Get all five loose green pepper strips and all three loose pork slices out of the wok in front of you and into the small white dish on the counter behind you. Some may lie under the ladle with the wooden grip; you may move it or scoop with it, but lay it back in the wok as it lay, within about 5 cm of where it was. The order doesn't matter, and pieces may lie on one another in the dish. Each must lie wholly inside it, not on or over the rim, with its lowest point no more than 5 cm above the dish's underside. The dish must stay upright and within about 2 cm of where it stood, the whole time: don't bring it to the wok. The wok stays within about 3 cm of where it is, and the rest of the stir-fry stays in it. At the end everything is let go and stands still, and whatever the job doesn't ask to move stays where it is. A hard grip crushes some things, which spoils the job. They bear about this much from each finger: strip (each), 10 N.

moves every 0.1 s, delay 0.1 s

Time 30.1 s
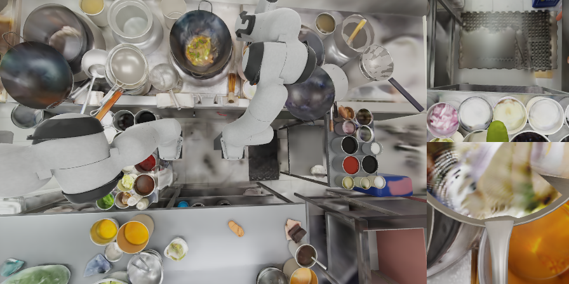C584 R574704431500600505600500499011e559597324 L308660233495600496488503599007e430590245

L529495326507476512500e524522450
L522496383505484510500e517516465
L551507343504477510500e525523459
L538503388502484508500e518517472
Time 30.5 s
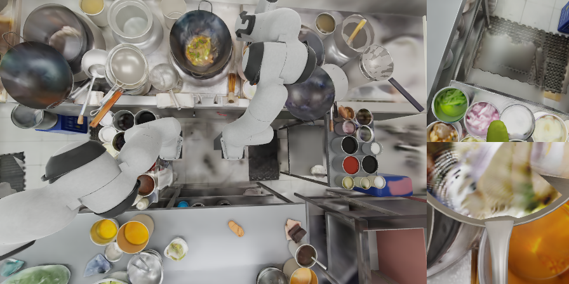C584 R574704431500600505600500499011e559597324 L319663188488599501464495593007e436595232

L578518346501476507500e528525464
L558511388500484507500e522519473
L602529355500477506500e532529466
L575518396500484505500e524522476
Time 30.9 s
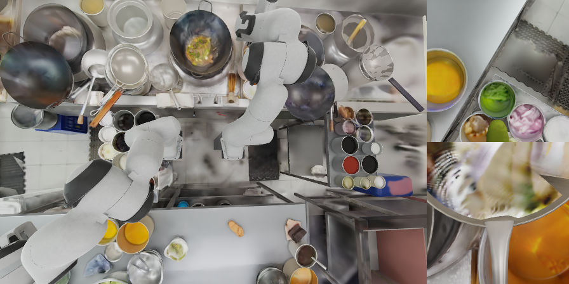C584 R574704431500600505600500499011e559597324 L342672150486599501443491582007e443602223

L620537374499477503500e534531471
L587522410498484504500e525523480
L630540396498479501500e534530478
L594523425497486502500e524522485
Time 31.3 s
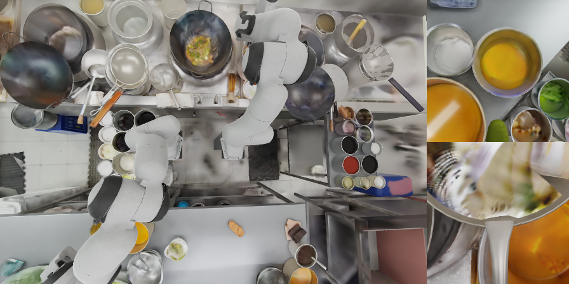C584 R574704431500600505600500499011e559597324 L376687122488599502426490567007e452610215

L634539419497481499500e532529484
L595521441496487500500e523520490
L629534440496484497500e530526489
L591516455495489499500e521518494
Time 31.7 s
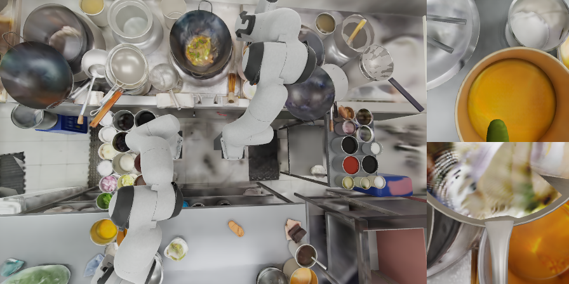C584 R574704431500600505600500499011e559597324 L411704106492600503415492552007e461618211

L616525457495487496500e526522494
L625528464496487495500e527523495
L598515470495490496500e520516497
L590511475495492497500e520515499
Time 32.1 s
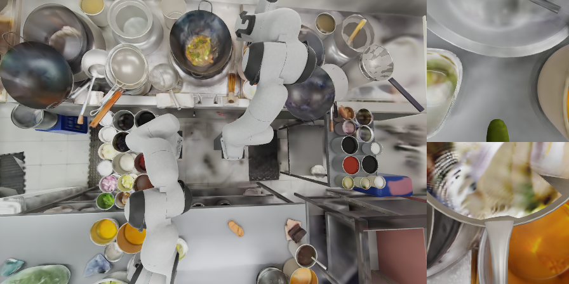C584 R574704431500600505600500499011e559597324 L444719101499600505408497539007e467625209

L563500478494495498500e514510500
L541489479493498499500e507503501
L524480479493500500500
L514475480493501500500
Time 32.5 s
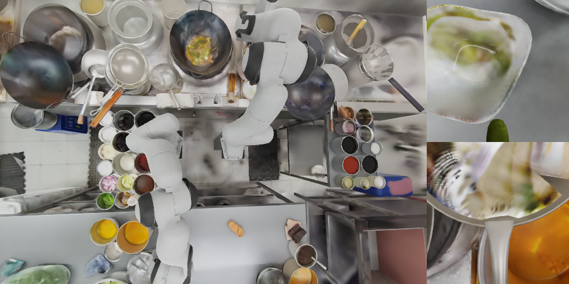C584 R574704431500600505600500499011e559597324 L457725100500600506406498534007e471629208

L511473481493501500500
L511474481493501500500
L512474482493501500500
L511477485494501500500
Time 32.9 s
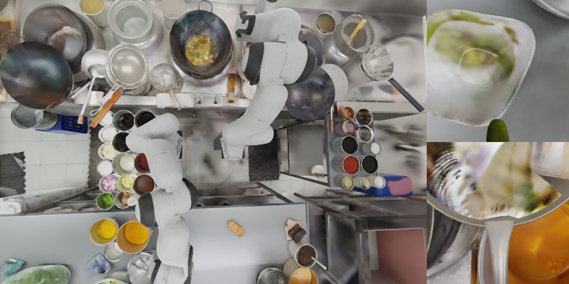C584 R574704431500600505600500499011e559597324 L457724098500600504406499534007e471629208

L508482491496501500500
L504490498
L501496502
L500500504
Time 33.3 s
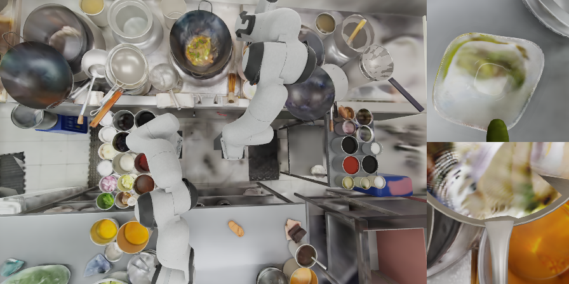C584 R574704431500600505600500499011e559597324 L460718094501600499406501535007e471629208

L499502504
L499503504
L499502504
L499501503
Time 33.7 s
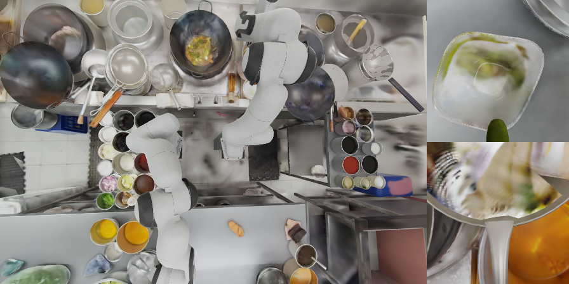C584 R574704431500600505600500499011e559597324 L460719095500600500406500535007e471628208

L499499502
L500498501
L501498501
hold
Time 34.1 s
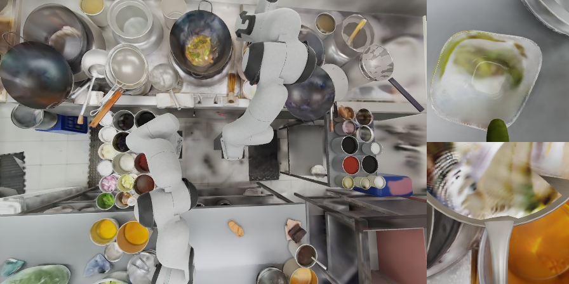C584 R574704431500600505600500499011e559597324 L460719095501600500406500535007e471628208

hold
hold
hold
hold
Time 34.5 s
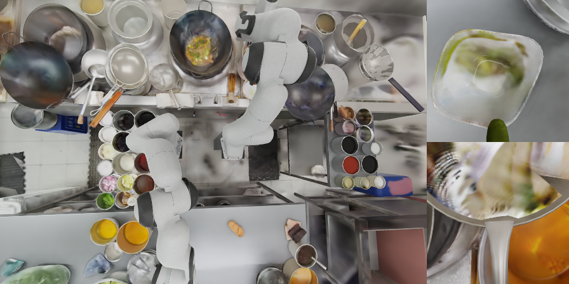C584 R574704431500600505600500499011e559597324 L460719096501600500406501535007e471628208

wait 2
L499514494
L500528489
L500542483
L500542482
L500546477
L501548474
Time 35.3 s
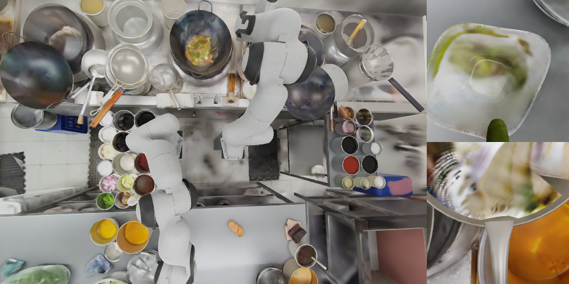C584 R574704431500600505600500499011e559597324 L460728095499600501406499534007e471634206

L502551471
L503543474
L503546477
L504549480e492556485
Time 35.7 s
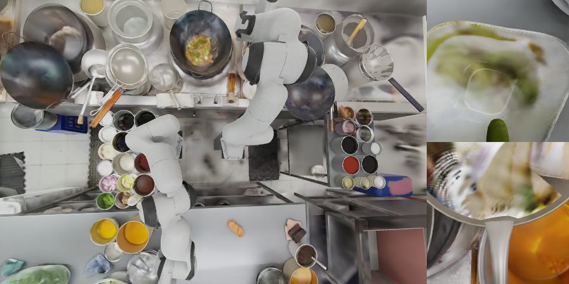C584 R574704431500600505600500499011e559597324 L460739091498600501406498534007e469644201

L504553481e491559487
L503546484
L502536486
L502525488
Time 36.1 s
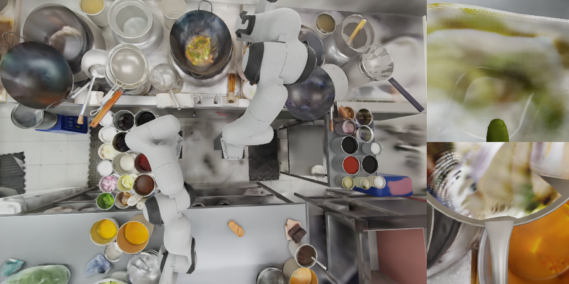C584 R574704431500600505600500499011e559597324 L460751089499600501406499535007e468653199

L502514489499500499520
L502508490499501499520
L502506491499501498510
L501507492
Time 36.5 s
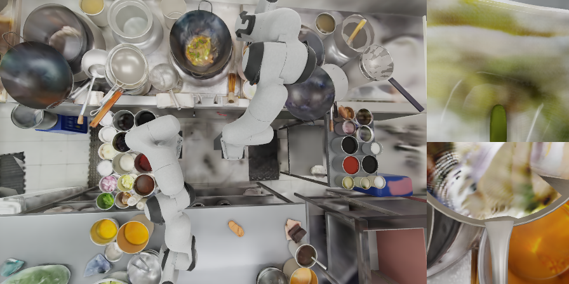C584 R574704431500600505600500499011e559597324 L461753088499600501406499534029e468656198

L501508493
L501509494
L501508495
L503504496
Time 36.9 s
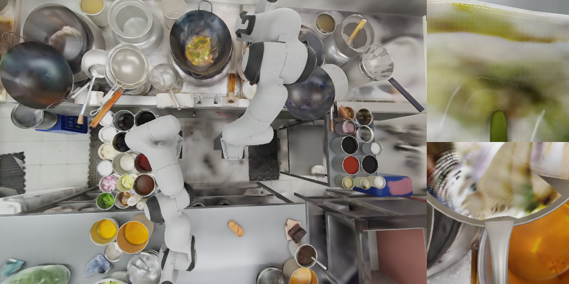C584 R574704431500600505600500499011e559597324 L460755087500600500407500536026e467658198

L504481497
L504459498
L504441501
L505430506
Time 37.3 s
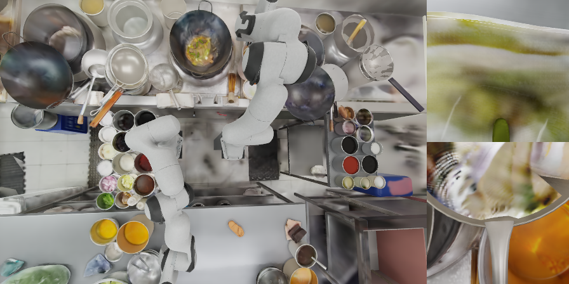C584 R574704431500600505600500499011e559597324 L460752085500600499406500535026e467659198

L506426513
L505427519
L503448522
L501469522
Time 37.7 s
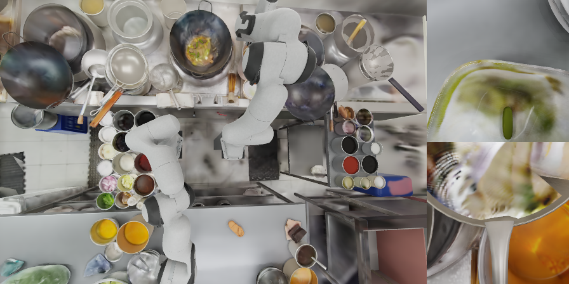C584 R574704431500600505600500499011e559597324 L462733083501600497407502535026e468649200

L499487521503499501500
L498497520503499502500
L498499518503498502500
L498497516502498502500
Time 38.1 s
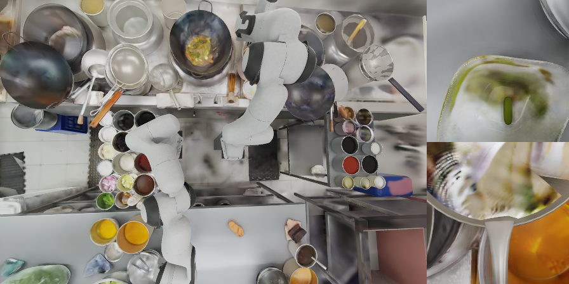C584 R574704431500600505600500499011e559597324 L462728085501600499407501536026e470644201

L498495514
L495497512
L492503510
L489508508
